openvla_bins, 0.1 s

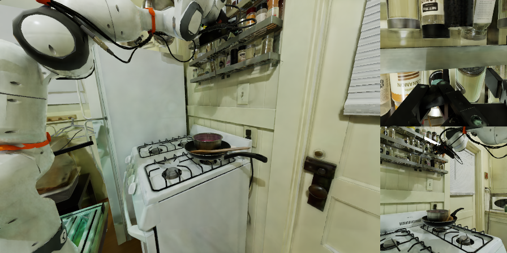R 209 -461 618, 71 -1 71, -70 -12 70, 50. Camera 327, -5 -98 -21

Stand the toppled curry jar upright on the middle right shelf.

129 127 129 128 129 128 149
